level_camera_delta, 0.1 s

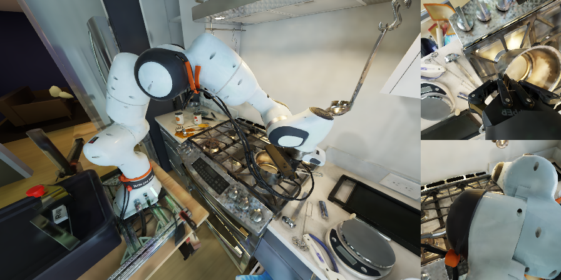R 313 510 413, -3 99 14, -20 -15 97, 13. Camera 639, -2 58 82, 100 3 0

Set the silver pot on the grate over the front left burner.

R502502498499500500487
